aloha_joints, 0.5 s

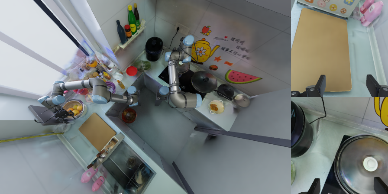R joints -86 -59 -109 -77 84 19, 379 -343 416, 46 -9 -89, -28 -96 -5, 87. L joints -172 -56 56 -79 308 -145, -398 844 293, -61 -25 -75, -72 57 39, 71. Camera -372 -5 1201, 27 3 -96, 2 -100 -3
[-2.996, -0.973, 0.979, -1.374, 5.382, -2.528, 0.82, -1.496, -1.022, -1.906, -1.336, 1.472, 0.337, 1.00]

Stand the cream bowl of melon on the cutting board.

[-2.996, -0.973, 0.979, -1.374, 5.382, -2.528, 0.82, -1.983, -1.216, -1.833, -1.249, 1.487, 0.517, 1.00]
